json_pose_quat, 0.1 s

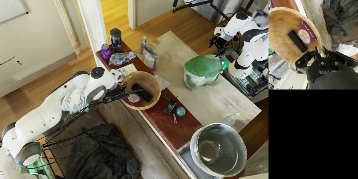R 757 83 451, 31 1 -95, -88 39 -28, 29. Camera 493 -443 1498, 30 41 -86, 81 -59 0
{"arm": {"position": [0.757, 0.083, 0.451], "rotation": [0.131, -0.548, 0.822, -0.083], "gripper": 0.029}}

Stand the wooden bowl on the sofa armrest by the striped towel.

{"arm": {"position": [0.757, 0.082, 0.452], "rotation": [0.131, -0.547, 0.823, -0.084], "gripper": 0.000}}
